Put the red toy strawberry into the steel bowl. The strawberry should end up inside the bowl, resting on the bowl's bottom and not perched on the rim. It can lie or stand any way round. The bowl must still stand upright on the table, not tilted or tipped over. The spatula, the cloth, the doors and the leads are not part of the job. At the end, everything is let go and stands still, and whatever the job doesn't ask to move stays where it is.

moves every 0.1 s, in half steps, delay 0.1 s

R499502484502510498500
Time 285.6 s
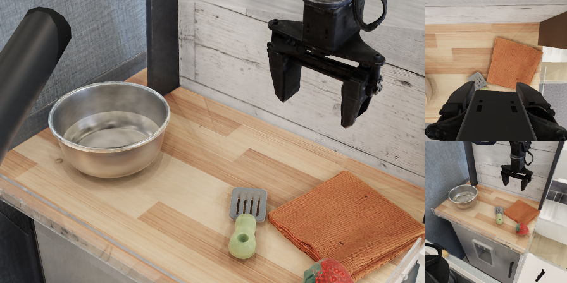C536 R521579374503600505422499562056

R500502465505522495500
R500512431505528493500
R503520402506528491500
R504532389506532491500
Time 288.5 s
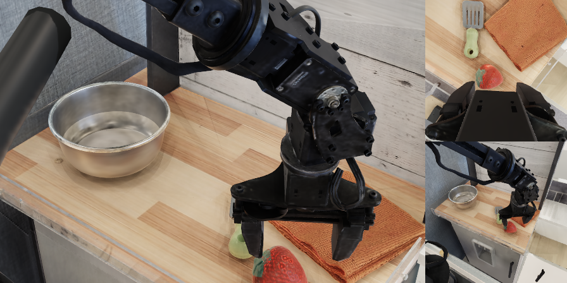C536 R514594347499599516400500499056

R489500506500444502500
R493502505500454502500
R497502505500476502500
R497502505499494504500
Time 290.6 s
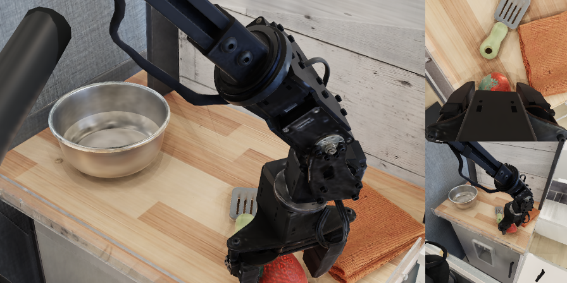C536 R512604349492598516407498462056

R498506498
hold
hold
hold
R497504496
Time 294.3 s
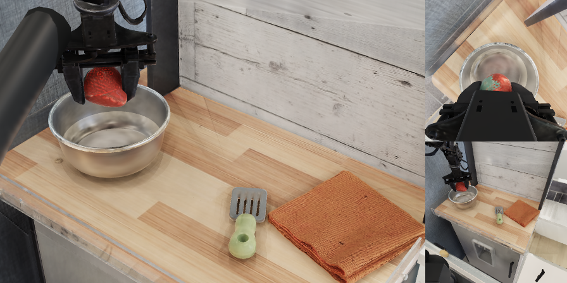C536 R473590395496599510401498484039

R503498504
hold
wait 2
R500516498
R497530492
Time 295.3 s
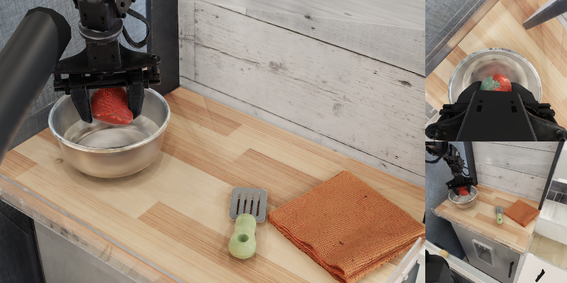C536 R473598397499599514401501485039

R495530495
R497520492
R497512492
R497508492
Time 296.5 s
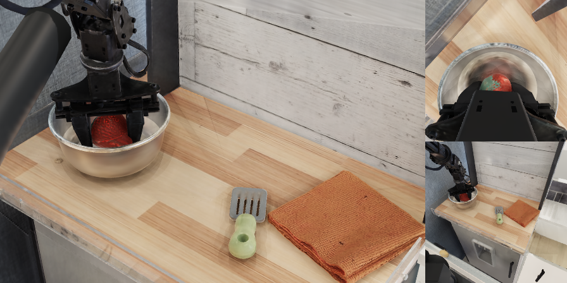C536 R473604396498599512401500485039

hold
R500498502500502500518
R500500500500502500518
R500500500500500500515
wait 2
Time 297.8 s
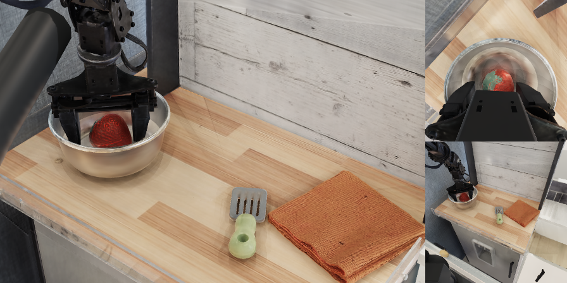C536 R472600394497599510401498485055

R501400496
R501422496
R501448496
R502474498
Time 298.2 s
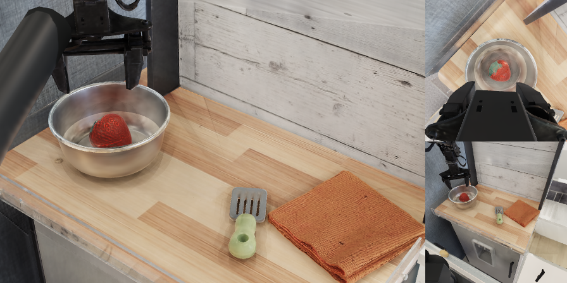C536 R472585393496599511401498485055

R504488499
R502494502
R502494500
R502494500
R504494499
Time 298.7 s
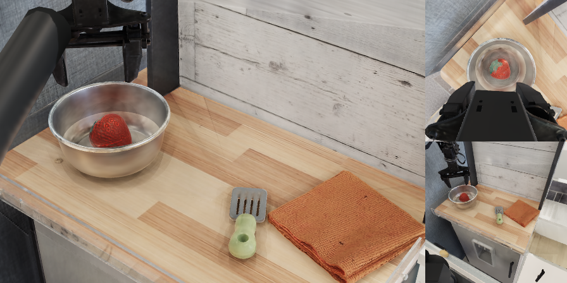C536 R472584393497599512401498485055

R502494502
hold
hold
hold
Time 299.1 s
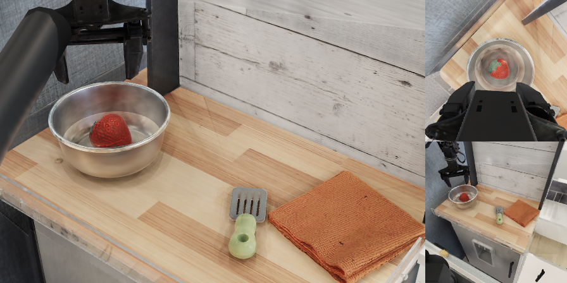C536 R472583393497599512401499485055

hold
hold
hold
hold
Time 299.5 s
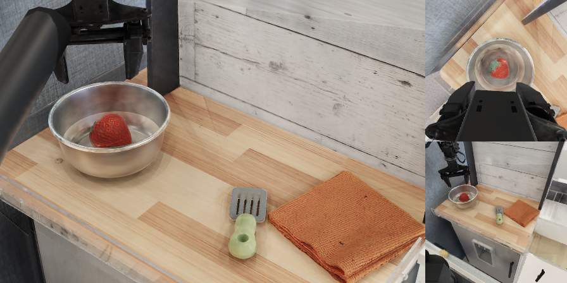C536 R472583393497599512401499485055

hold
hold
hold
hold
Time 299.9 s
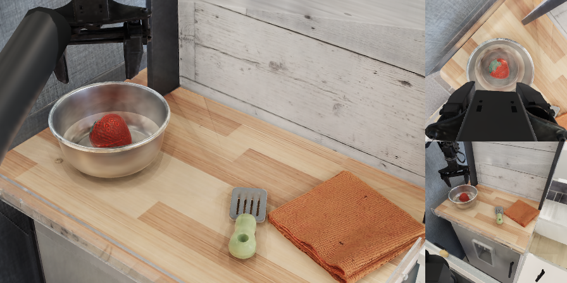C536 R472583393497599512401499485055

hold
hold
hold
hold
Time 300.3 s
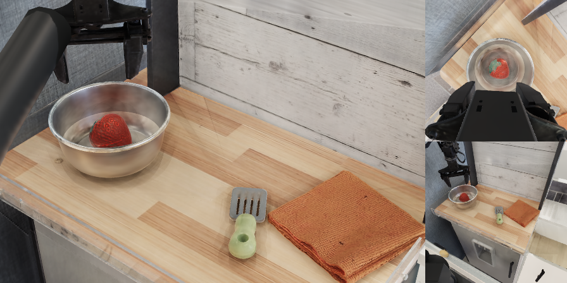C536 R472583393497599512401499485055

done
